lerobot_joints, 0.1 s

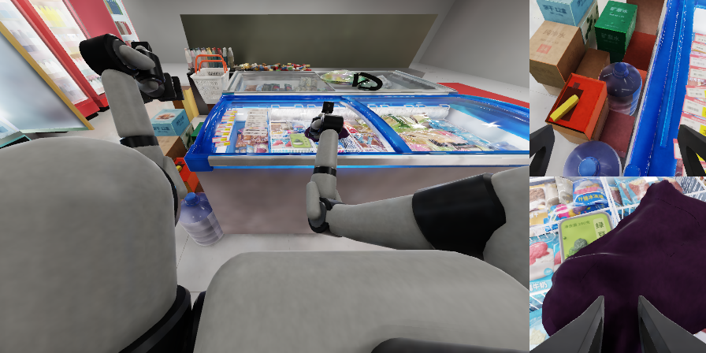R joints -15 -25 10 -104 -24 62 1, 706 -199 20, 82 -19 -54, -24 -97 -3, 25. L joints -34 18 28 -110 37 89 19, 621 400 201, 81 25 -54, 29 -96 0, 89. Torso joints 453. Base. Camera 65 61 369, 70 0 -71, -1 -100 0
{"right_j1.pos": -14.6, "right_j2.pos": -25.4, "right_j3.pos": 10.3, "right_j4.pos": -103.6, "right_j5.pos": -23.7, "right_j6.pos": 62.0, "right_j7.pos": 0.6, "right_grip.pos": 27, "left_j1.pos": -34.1, "left_j2.pos": 18.4, "left_j3.pos": 27.8, "left_j4.pos": -110.2, "left_j5.pos": 37.2, "left_j6.pos": 88.9, "left_j7.pos": 19.1, "left_grip.pos": 99, "t1.pos": 452.9, "forward.pos": 0.0, "left.pos": 0.0, "turn_left.pos": 0.0}

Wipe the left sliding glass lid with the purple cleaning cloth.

{"right_j1.pos": -14.4, "right_j2.pos": -25.3, "right_j3.pos": 10.3, "right_j4.pos": -103.3, "right_j5.pos": -23.7, "right_j6.pos": 61.8, "right_j7.pos": 0.5, "right_grip.pos": 29, "left_j1.pos": -34.1, "left_j2.pos": 18.4, "left_j3.pos": 27.8, "left_j4.pos": -110.2, "left_j5.pos": 37.2, "left_j6.pos": 88.9, "left_j7.pos": 19.1, "left_grip.pos": 99, "t1.pos": 452.9, "forward.pos": 0.0, "left.pos": -0.1, "turn_left.pos": 0.0}
